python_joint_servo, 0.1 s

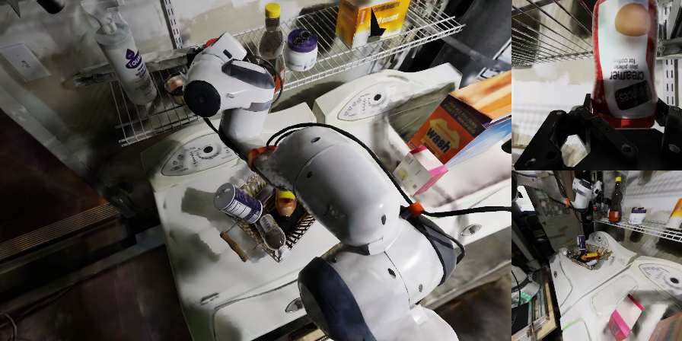R joints 1 21 2 -83 -70 154 77, 849 6 414, 85 -36 -37, 39 92 0, 67. Camera 196 184 909, 45 -20 -87, -40 -91 0
arm.servo_j([0.013, 0.360, 0.043, -1.447, -1.216, 2.680, 1.343])
arm.gripper.move(0.067)

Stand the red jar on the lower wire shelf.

arm.servo_j([0.018, 0.296, 0.034, -1.545, -1.258, 2.711, 1.404])
arm.gripper.move(0.033)
